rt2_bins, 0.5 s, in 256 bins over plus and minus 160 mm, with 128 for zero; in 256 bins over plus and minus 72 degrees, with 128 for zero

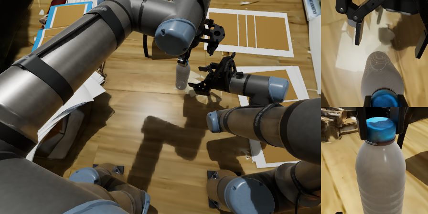R 444 -107 150, 43 75 -50, 87 -50 0, 87. L 464 -60 230, 4 -1 -100, -96 28 -4, 31. Camera 80 -5 757, 34 5 -94, 5 -100 -3

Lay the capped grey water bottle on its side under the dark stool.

0 113 102 153 128 128 128 0 128 128 128 128 128 128 255
